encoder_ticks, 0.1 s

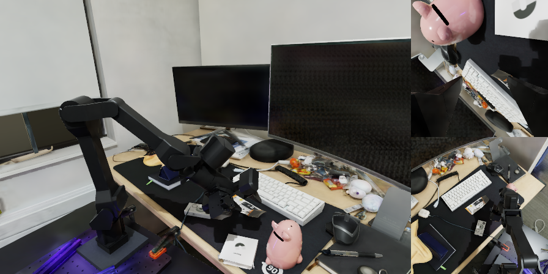R joints -56 83 40 0 -10 113, 237 -300 100, 54 -50 -67, -6 78 -63, 68. Camera -295 -565 508, 75 56 -33, 58 -81 -5
1407,2993,2501,2047,1935,3329,68

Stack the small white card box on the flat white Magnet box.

1517,2990,2508,1948,2015,3178,69
